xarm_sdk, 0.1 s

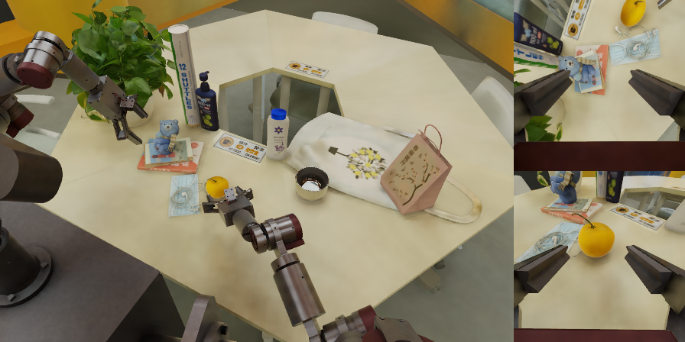R 481 100 52, 57 65 -50, 75 -66 0, 82. L 471 363 216, 37 -16 -91, -87 -41 -28, 82. Camera -93 -320 897, 61 32 -73, 46 -89 0
right.set_servo_cartesian([480.8, 99.8, 51.6, 179.9, -59.9, 48.9])
right.set_gripper_position(839)
left.set_servo_cartesian([471.3, 362.6, 216.0, -162.9, -17.3, -69.6])
left.set_gripper_position(845)

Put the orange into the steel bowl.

right.set_servo_cartesian([499.3, 123.9, 36.0, 180.1, -60.3, 49.0])
right.set_gripper_position(850)
left.set_servo_cartesian([471.6, 362.4, 215.7, -162.9, -17.3, -69.6])
left.set_gripper_position(849)
